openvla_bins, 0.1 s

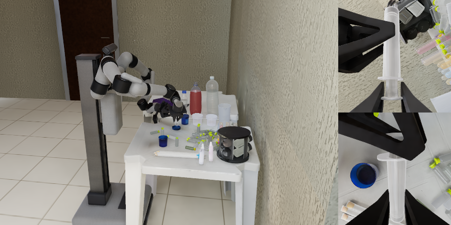R 39 46 1809, -10 72 68, 97 -9 24, 16. L 34 2 1856, 85 27 -45, 19 64 74, 19. Camera 832, 0 -94 -34

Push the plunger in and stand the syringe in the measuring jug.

128 128 128 128 128 128 30 128 128 128 128 128 128 35
